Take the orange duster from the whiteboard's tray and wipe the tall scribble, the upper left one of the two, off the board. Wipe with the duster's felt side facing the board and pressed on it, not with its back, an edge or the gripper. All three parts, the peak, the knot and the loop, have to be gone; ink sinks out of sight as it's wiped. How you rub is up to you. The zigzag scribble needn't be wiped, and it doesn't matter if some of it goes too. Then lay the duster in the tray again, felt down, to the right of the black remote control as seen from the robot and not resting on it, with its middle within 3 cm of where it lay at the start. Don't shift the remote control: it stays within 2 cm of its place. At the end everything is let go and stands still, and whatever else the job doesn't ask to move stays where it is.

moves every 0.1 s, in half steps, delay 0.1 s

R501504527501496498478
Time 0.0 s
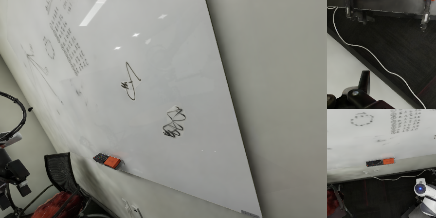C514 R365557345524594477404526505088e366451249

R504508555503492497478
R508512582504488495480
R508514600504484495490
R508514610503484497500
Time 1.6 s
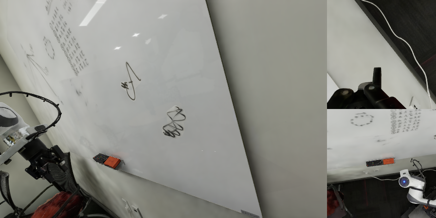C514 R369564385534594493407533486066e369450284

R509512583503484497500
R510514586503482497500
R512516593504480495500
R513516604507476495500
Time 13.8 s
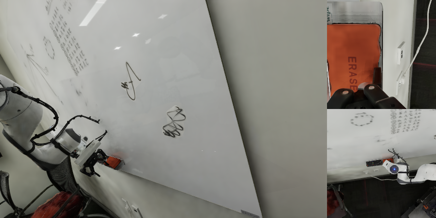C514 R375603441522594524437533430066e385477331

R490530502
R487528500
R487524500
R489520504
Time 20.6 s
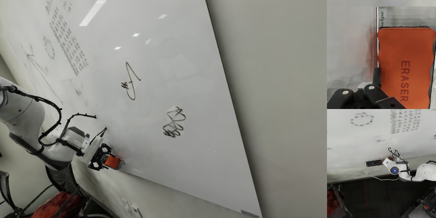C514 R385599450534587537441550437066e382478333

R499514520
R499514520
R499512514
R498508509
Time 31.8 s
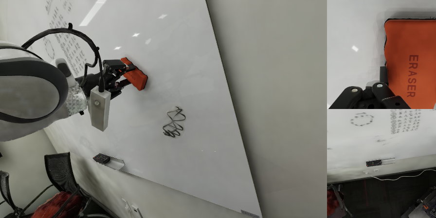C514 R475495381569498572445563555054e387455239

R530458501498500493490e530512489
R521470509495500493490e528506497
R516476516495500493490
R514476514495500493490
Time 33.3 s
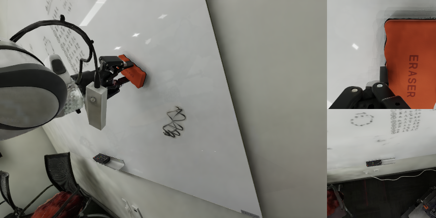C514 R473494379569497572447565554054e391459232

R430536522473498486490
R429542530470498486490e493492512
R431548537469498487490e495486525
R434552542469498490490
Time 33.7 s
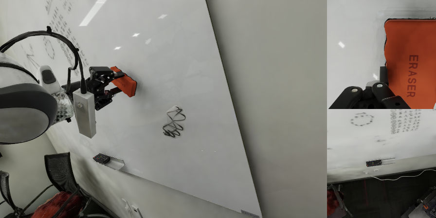C514 R463500381567502574449574544054e390459231

R435556550471498491490
R454542543478500492490
R455544548477500494490
R452548552477500494490
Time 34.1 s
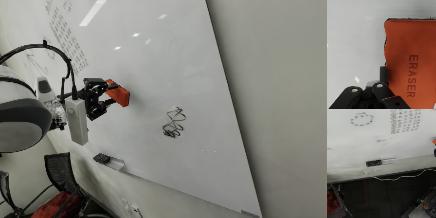C514 R454506385566508575450579535054e389458234

R445554558474498494490
R458542548480498496490
R455546551480498496490
R454548556477498497490
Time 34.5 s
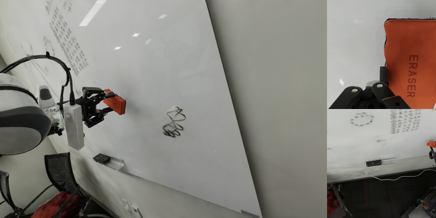C514 R447513391564514575450583527054e388455240

R446552562475498495490
R460538555481498495490
R458540561480498496490
R455544564480498496490
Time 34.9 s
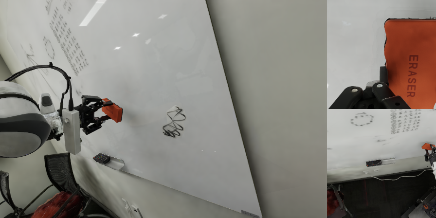C514 R439521396563521575450585518054e388452248

R447552571477498497490
R459540559481498498490
R458544564481498498490
R455548567478496498490
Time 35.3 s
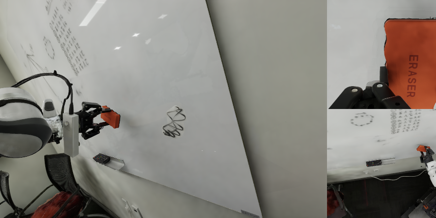C514 R432527402561527574450586510054e386450257

R446554572477496499490
R455542561480496499490
R451548566480494499490
R448552569479494501490
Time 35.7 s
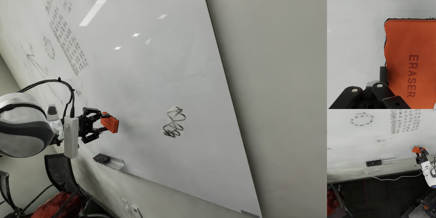C514 R426533408561532573450586504054e385449266

R440560573476494501490
R451548563480494502490
R448552566480494502490
R447556568477492502490
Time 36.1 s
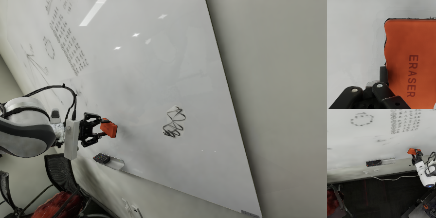C514 R420540414559538571449586496054e382449275

R439562574475492502490
R449550565480492502490
R447554568480492502490
R444560568479492503490
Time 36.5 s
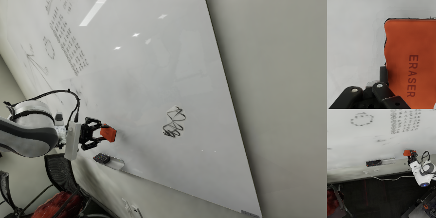C514 R415546420557545569448585488054e380450283

R437566573476492504490
R448552563483492502490
R445556566482492503490
R443564570479492503490
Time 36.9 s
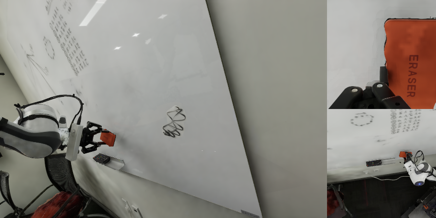C514 R408554426555552566447582480054e376452294

R436570574476490504490
R447556565482490503490
R445560566481490505490
R443566567478490505490
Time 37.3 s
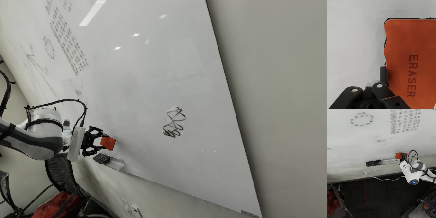C514 R402562432552559562445579471054e373455303

R437572573476490507490
R446558562481490505490
R447566565481488505490
R448572566478488508490
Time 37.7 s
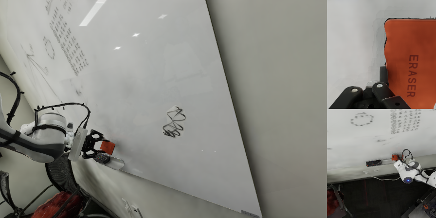C514 R396570438549566557444574463054e370460311

R444580571474488510490
R455564561481490508490
R455570561480488509490
R456574557478488511490
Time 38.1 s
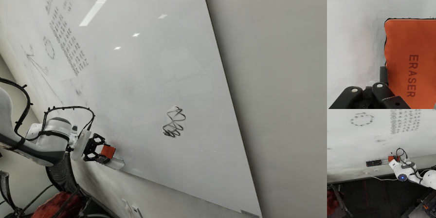C514 R392577443546572551443569454054e369464318

R457574555477488512490
R460570552478488511490
R468562546480490509490
R473556540482492509490
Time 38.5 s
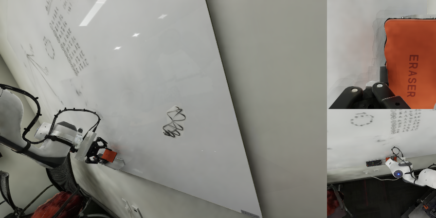C514 R388587448540580545442560445054e370470325

R475548534484494507490
R477540528486494507490
R477536525488494505490
R478528521491496505490
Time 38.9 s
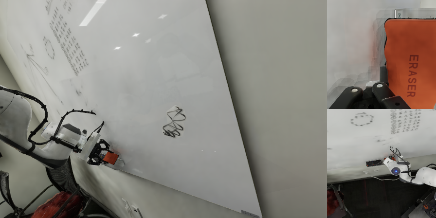C514 R387592451537584540442554440054e372474329

R479528519491496505490
R480530518489496507490
R480534518488496508490
R482530516489496507490
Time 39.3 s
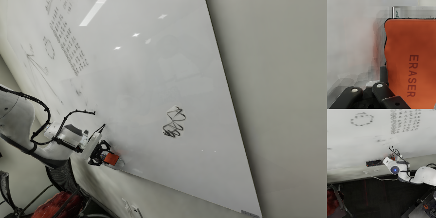C514 R386594452535586538441552438054e373476331

R482524516492496504490
R480520515495496503490
R479516513495496503490
R479516513495498503490
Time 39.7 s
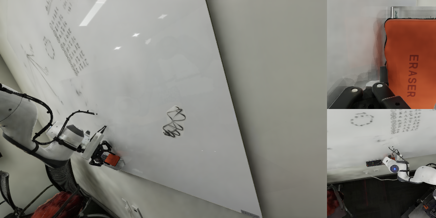C514 R387596452534587536441550436054e374477332

R479516513495498503490
R483514512
R490510510
R496506505
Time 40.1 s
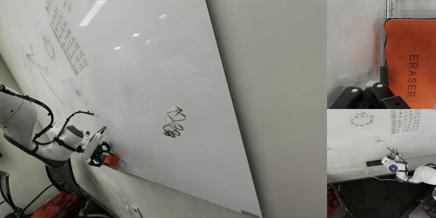C514 R384597453533588535441548435054e374478333

hold
hold
R500496497
R500496497
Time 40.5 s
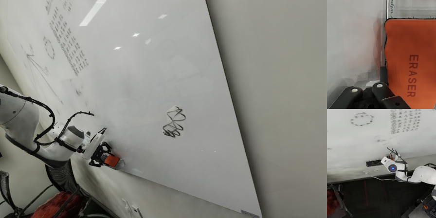C514 R384598454533588534441547434054e374479334

R500498497
R500498497
R500498497
R500498497
R500498497
R500498497
R500498497
R500498497
R500498497
R500498497
R500498497
R500498497
R500498497
R500504497
R500510497
R500516497
R501520498
R502520501
R503520503
R503518505503500500514
R503516505503500500510
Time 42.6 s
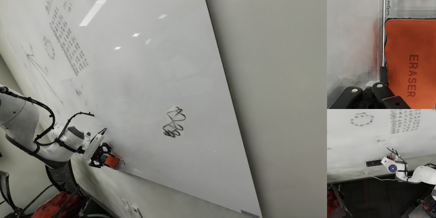C514 R384599453533588534441547434054e374479334

R503516505503500500510
R502516507
R504512508
R502510510
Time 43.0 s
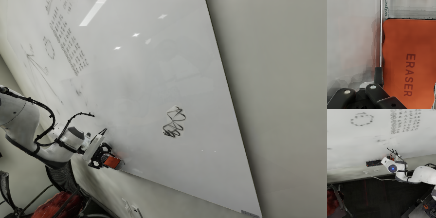C514 R384600453533588533441547434063e374479334

R502508510
R500504510
R500502510
R501500508
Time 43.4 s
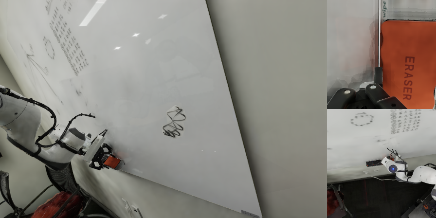C514 R384601453532588534441547434063e375480334

R501500508
R499488504
R497476503
R491452495
R486426489
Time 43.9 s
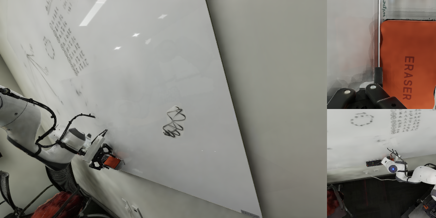C514 R384601453532588535441547435063e374480334

R475392474
R467370455
R462362433496500499525
R456368412493500499525
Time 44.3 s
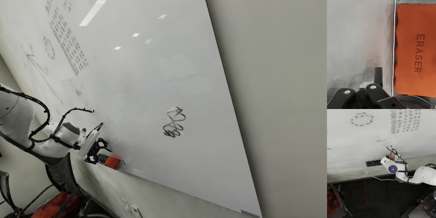C514 R381591455532587538442550436063e374476331

R468410416490500500522
R480450427489500501513
R491482441489498501500
R497500453489498501500
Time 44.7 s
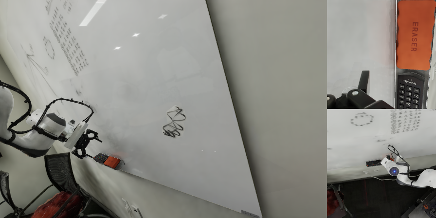C514 R376575450533586539441551438088e373467321

R497502459489498501500
R498498465489498501500
R497492472492498501500
R498490480
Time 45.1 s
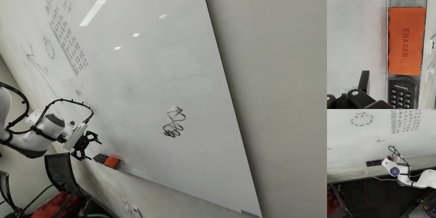C514 R376576446532587536441548436088e373466320

R500492487
R501496493
hold
R500504503
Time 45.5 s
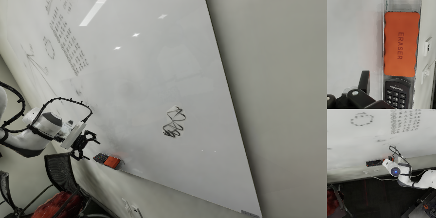C514 R376574444532588535441547435088e373464318

R499504504
R499504504
R498502506
R499502507
R499502507
R501502506
R501502506
R501502506
R499502507
R499502507
R498502506
R499502504
R499502504
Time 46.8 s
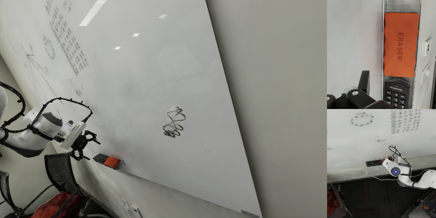C514 R376574444532588535441547434088e373464318

hold
hold
hold
hold
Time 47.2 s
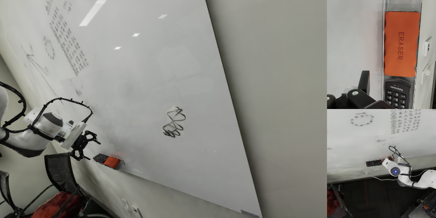C514 R376575444532588535441547435088e373464319

hold
hold
hold
hold
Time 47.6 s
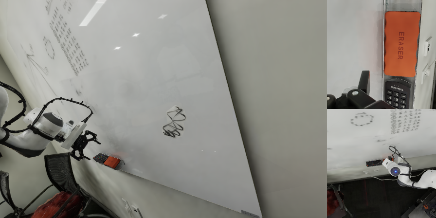C514 R376575444532588535441547435088e373464319

hold
hold
hold
hold
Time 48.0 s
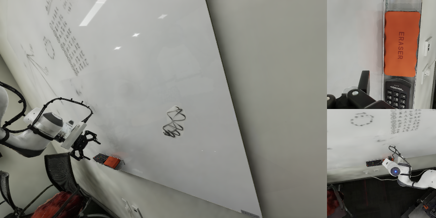C514 R376575444532588535441547435088e373464319

hold
hold
hold
hold
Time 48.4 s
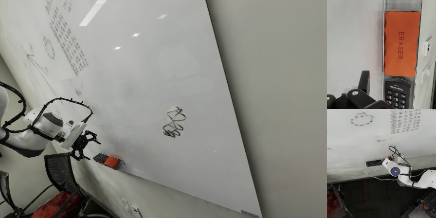C514 R376575444532588535441547435088e373464319

done
